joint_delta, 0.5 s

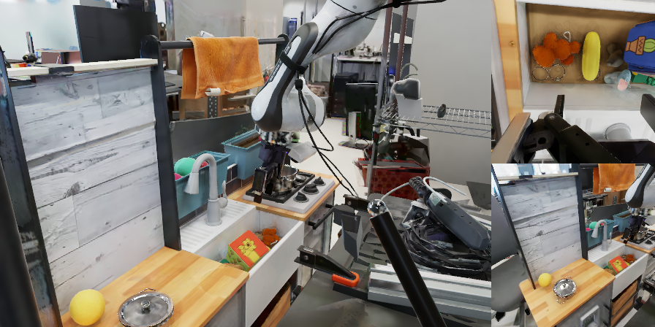R joints -25 51 6 -103 11 161 -38, 624 -191 192, 15 10 -98, -13 99 8, 78. Camera 119 684 638, 51 -80 -32, -84 -54 0

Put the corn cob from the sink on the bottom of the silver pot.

R495524509524480483499501
